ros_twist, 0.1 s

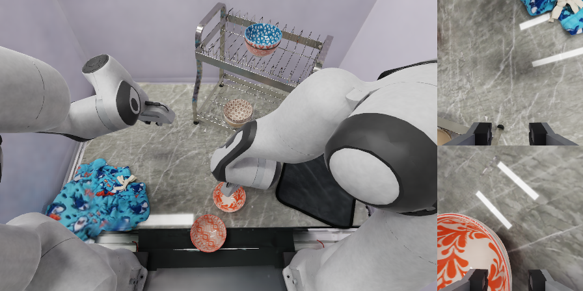R 279 -83 59, -19 19 -96, 69 -67 -27, 33. L 441 215 211, 12 -25 -96, 28 94 -20, 31. Camera -36 6 856, 51 -2 -86, 0 -100 2

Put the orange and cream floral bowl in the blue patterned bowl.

right_twist: {linear: {x: -0.005, y: 0.003, z: -0.003}, angular: {x: 0.00, y: 0.00, z: 0.00}}
right_gripper: {position: 0.000}
left_twist: {linear: {x: 0.000, y: 0.000, z: 0.000}, angular: {x: 0.00, y: 0.00, z: 0.00}}
left_gripper: {position: 0.033}
